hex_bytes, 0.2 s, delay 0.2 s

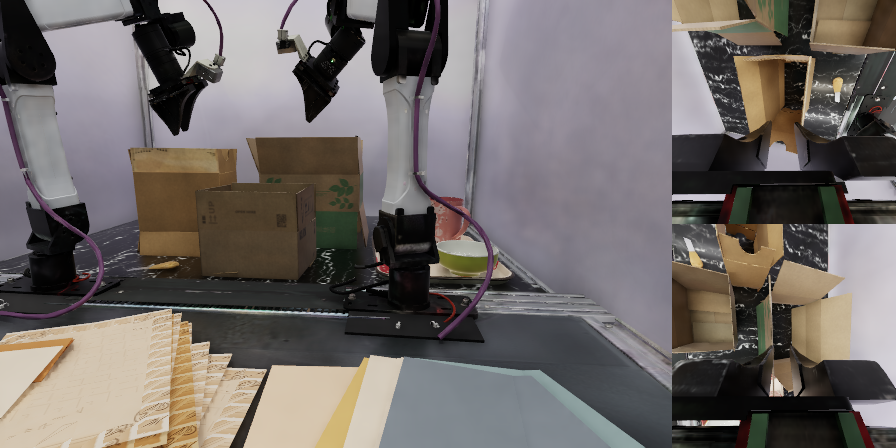R -61 -77 891, -66 65 38, 13 -41 91, 25. L -348 -44 866, 36 90 23, -8 28 -96, 37. Camera 250, 0 20 98, 100 0 0

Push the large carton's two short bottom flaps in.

7238A675A7DA817820D848786FB8528238B978BC6F
